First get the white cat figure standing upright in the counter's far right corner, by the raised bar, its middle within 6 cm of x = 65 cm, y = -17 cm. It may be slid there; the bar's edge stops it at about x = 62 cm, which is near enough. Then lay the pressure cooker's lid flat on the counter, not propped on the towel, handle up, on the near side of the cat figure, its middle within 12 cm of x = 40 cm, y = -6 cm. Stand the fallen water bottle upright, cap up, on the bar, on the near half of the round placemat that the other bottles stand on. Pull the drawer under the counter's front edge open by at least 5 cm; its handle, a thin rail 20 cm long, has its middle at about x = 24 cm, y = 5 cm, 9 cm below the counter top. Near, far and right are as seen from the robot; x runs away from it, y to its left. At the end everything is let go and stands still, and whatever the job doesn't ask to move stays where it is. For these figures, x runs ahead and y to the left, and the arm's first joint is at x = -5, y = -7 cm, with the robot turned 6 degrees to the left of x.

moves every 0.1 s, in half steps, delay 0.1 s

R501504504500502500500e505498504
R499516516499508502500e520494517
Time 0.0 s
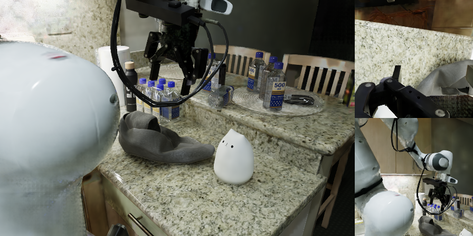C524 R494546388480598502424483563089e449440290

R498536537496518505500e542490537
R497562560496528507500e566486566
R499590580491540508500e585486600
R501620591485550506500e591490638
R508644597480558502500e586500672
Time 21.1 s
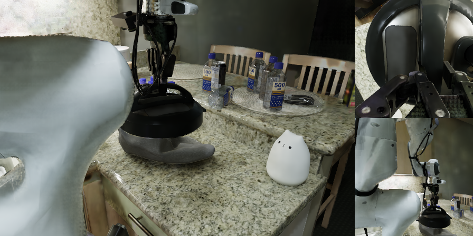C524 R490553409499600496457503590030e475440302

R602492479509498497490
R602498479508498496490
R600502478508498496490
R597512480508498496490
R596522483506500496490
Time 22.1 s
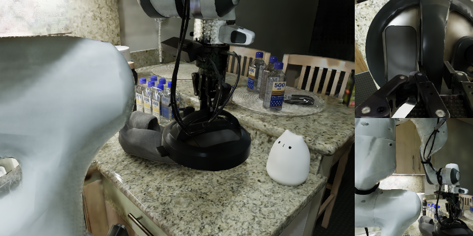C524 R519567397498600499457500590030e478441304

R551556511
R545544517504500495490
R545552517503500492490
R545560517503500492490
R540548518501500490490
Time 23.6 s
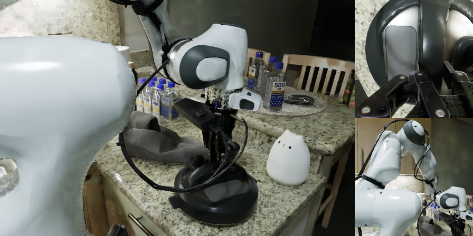C524 R525601392498600496457502590030e461450348

R517500518508498496490
R509504509508498496490
R504508499506498496490
R504508499503498497538
R500500500500500500538
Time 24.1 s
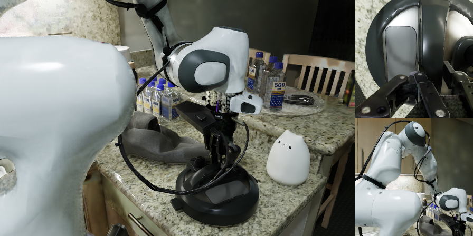C524 R526602393498600499457501590030e462451349

R500500500500500500538
R503496505500500500530
R506494508501500498522
R505494510501500498513
R505494510
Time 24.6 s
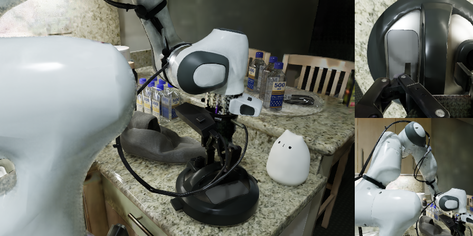C524 R525603392498600498457501590067e462451349

R505494510
R505494510
R505468510
R506442508
R502406507502500501520
R492382504503502503521
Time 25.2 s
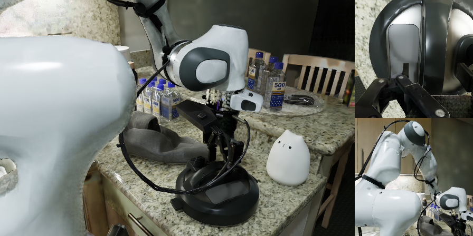C524 R528599393501600497456503590070e462450347

R479406499504502508518
R468442494506504513509
R463480490504502514500
R473496487501502511500
R478500489497500508500
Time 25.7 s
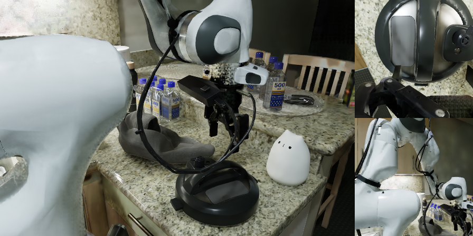C524 R528586394501600500457500590089e465443332

R485500489496500505500
R490498492
R495498496
R498498499
hold
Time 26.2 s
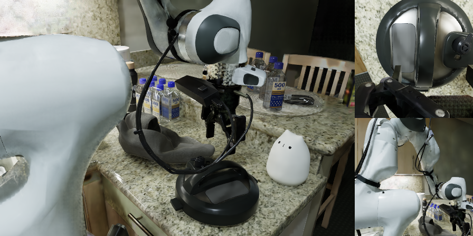C524 R526586393499600498457501590089e466443331

hold
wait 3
R506496506e499500502
R520486523500496494500e494502511
R538470551502492488500e490506524
R560452585502486482500e484514541
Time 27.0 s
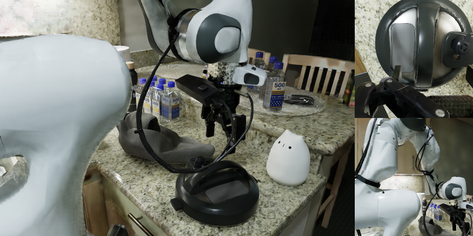C524 R527585394499600499456500590089e466443331

R575438618500480475500e479522563
R586432642497474472500e474532584
R583434662492468468500e473544607
R575446681489464469500e480558624
R559464697487460470500e489572635
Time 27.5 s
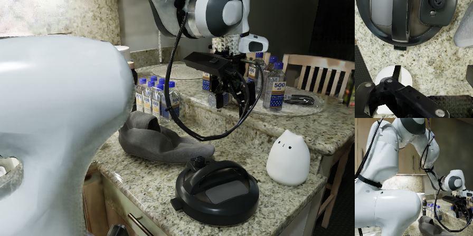C524 R537571417512599505445502584089e465445337

R543486706485458474500e503586642
R527510711486458479500e518598643
R512532711488458485500e536608638
R501548705490460492500e552616629
R496560697494462500500e567622617
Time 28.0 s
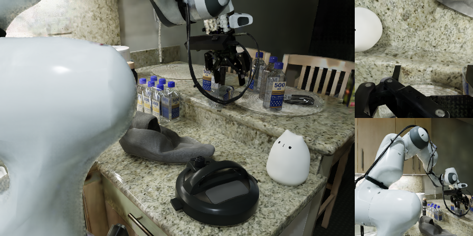C524 R541563453525597508428513569089e466456355

R494562683496466505500e577626604
R498560666501472509500e582626588
R501554648504476512500e585622573
R508546627508480515500e584618559
R513540608509484518500e579610547
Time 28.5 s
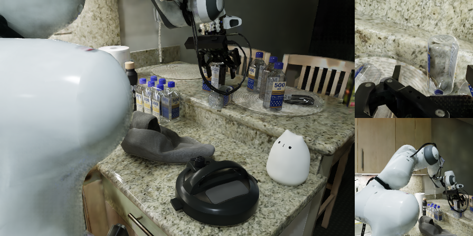C524 R539566482522597513418511556089e476471368

R517534588510488516500e570598538
R515532568508492515500e558586530
R509534549506494513500e543570523
R499538534503494509500e530556518
R492540523500494506500
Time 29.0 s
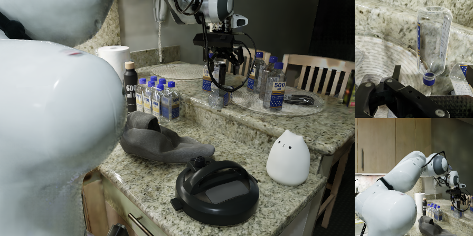C524 R544565494516597520415503553089e485481372

R486540516498494506500
R485540512497494508500
R486540510497494508500
R491536508498496506500
R497526508
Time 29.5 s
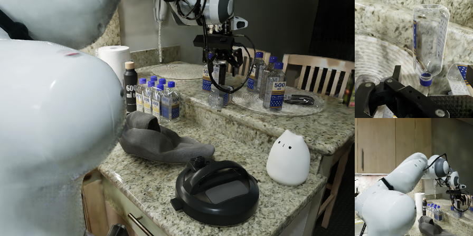C524 R542567496514597520415501552089e487484373

R499512504
hold
R497494501
R496492499
R497496497
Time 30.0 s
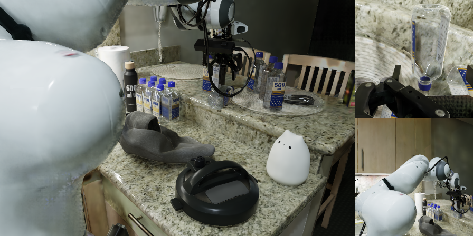C524 R543570497512597520414500551089e488487374

R497500497
R497500495
R497500495
R497500495
R497500495
R497500495
R497500495
R497500495
R497500495
R497498497
R497496497
R498496499
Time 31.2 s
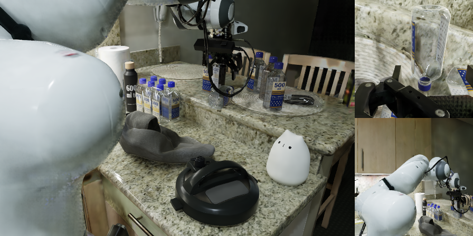C524 R542570497512597520414500551089e488487374

hold
hold
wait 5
R501522504
R502542507
R505562510
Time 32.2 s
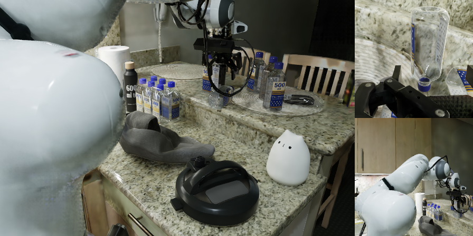C524 R542570496512597520414500551089e488487374

R508574515
R510560516
R509556518
R510548520
R510544520
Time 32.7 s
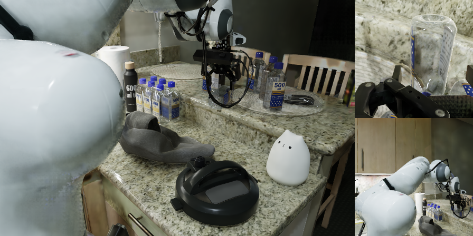C524 R541581495511598519414500551089e488490375

R510534520
R511530523
R513526523
R513526525505500497500
R515526526505500497500
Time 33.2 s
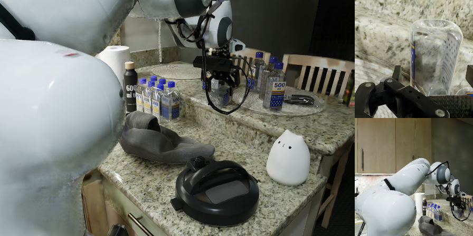C524 R541586495511598518414500551089e489493376

R514526528505500497500
R514526528505500497500
R514522528505500497500
R515518526505500497460
R513512525505500497460
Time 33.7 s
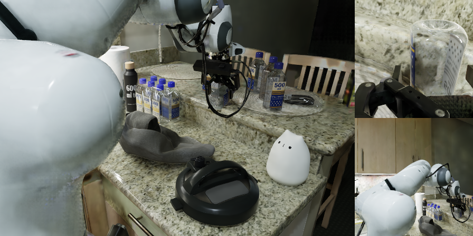C524 R542589496511598518414500551088e489496377

R511508523505500497460
R512506521505500497460
R512506521505500497460
R510506520505500497460
R509506518503498497460
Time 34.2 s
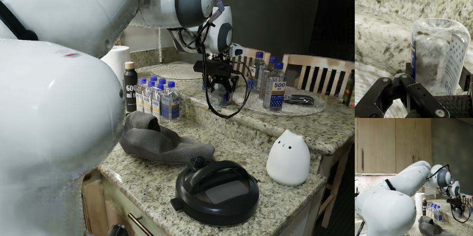C524 R542590497511598519414500551062e489497377

R508506513503498497460
R506508506
R506508502
R503508499
R503508497
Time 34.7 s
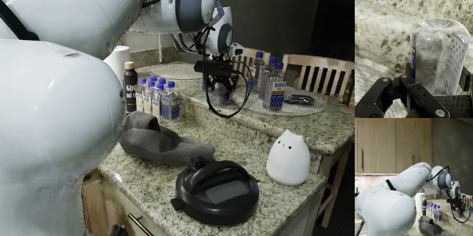C524 R543589500512597521414500551062e489499378

R502508494
R502508494
R502508494
R502508494
R502508494
R502508494
R502508494
R502508494
R500490487
R496472480
R499470478502516501490
R500468475504530501490
R501466473506546502490
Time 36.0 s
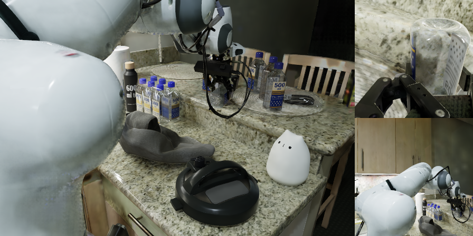C524 R544589500512597522415499553062e489500378

R499466470507552504490
R497464470507556504490
R496464467509558505490
R499464466509560505490
R506464464509560505490
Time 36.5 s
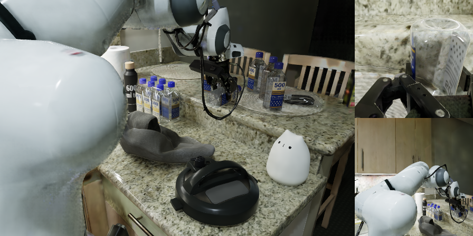C524 R544589500517596523434494575062e487497378

R506464462509560505490
R503466465509560505490
R500468468509560505490
R497468470511560506490
R497470472511560506490
